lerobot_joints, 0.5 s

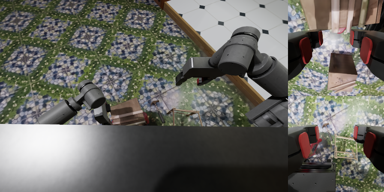R joints 146 -82 32 96 39 -109 -116, 560 -264 302, 28 0 -96, 0 -100 0, 106. L joints -96 -95 138 -85 0 93 26, 417 247 50, 0 2 -100, -98 -21 -1, 88. Torso joints 441. Base. Camera 137 -2 990, 43 0 -90, 1 -100 1
{"right_j1.pos": 145.8, "right_j2.pos": -81.6, "right_j3.pos": 32.0, "right_j4.pos": 96.2, "right_j5.pos": 39.4, "right_j6.pos": -108.6, "right_j7.pos": -116.4, "right_grip.pos": 100, "left_j1.pos": -95.7, "left_j2.pos": -94.8, "left_j3.pos": 138.5, "left_j4.pos": -85.4, "left_j5.pos": 0.0, "left_j6.pos": 93.5, "left_j7.pos": 26.3, "left_grip.pos": 83, "t1.pos": 440.8, "forward.pos": 0.0, "left.pos": 0.0, "turn_left.pos": 0.0}

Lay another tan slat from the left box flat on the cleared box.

{"right_j1.pos": 145.8, "right_j2.pos": -81.6, "right_j3.pos": 32.0, "right_j4.pos": 96.2, "right_j5.pos": 39.4, "right_j6.pos": -108.6, "right_j7.pos": -116.4, "right_grip.pos": 100, "left_j1.pos": -88.8, "left_j2.pos": -85.1, "left_j3.pos": 125.0, "left_j4.pos": -98.3, "left_j5.pos": -1.2, "left_j6.pos": 93.9, "left_j7.pos": 20.3, "left_grip.pos": 100, "t1.pos": 440.8, "forward.pos": 0.0, "left.pos": 0.0, "turn_left.pos": 0.0}
